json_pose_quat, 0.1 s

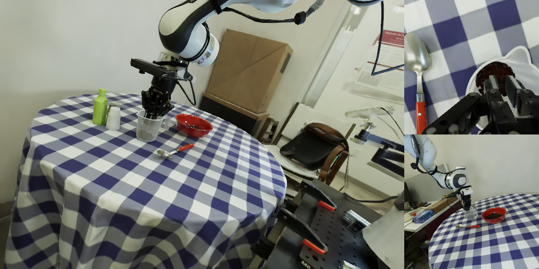R 677 88 63, -3 23 -97, 99 13 0, 13. Camera 200 500 314, 50 -79 -36, -74 -61 30
{"arm": {"position": [0.677, 0.088, 0.063], "rotation": [0.088, -0.655, -0.747, -0.075], "gripper": 0.013}}

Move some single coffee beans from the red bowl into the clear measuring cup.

{"arm": {"position": [0.677, 0.088, 0.064], "gripper": 0.000}}
